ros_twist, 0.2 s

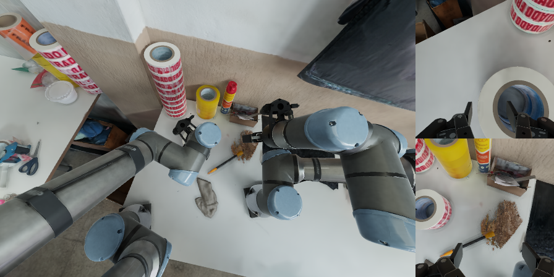R 249 -247 270, 34 0 -94, 0 -100 0, 87. L 313 25 108, 27 22 -94, 64 -77 0, 55. Camera 77 7 751, 37 -12 -92, -15 -99 7

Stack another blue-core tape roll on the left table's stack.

right_twist: {linear: {x: 0.000, y: 0.000, z: 0.000}, angular: {x: 0.00, y: 0.00, z: 0.00}}
right_gripper: {position: 0.087}
left_twist: {linear: {x: 0.001, y: -0.002, z: -0.101}, angular: {x: 0.00, y: 0.00, z: 0.01}}
left_gripper: {position: 0.054}
